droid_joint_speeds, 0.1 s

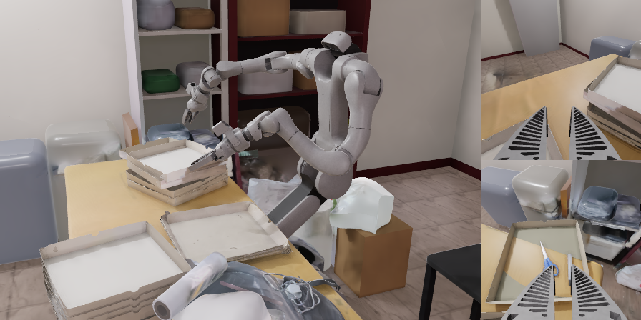R joints -131 -82 40 -86 130 -19 -63, 396 -779 215, 23 -57 -79, -93 -37 0, 30. L joints 71 17 39 -128 -52 64 47, 550 -84 230, 77 -35 -54, -45 -89 -6, 43. Camera 1007 1685 919, -33 -88 -34, -94 35 0

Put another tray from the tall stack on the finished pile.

[0.00, 0.00, 0.00, 0.00, 0.00, 0.00, 0.00, 0.75, -0.02, -0.14, -0.33, 0.27, 0.01, -0.10, 0.23, 0.64]
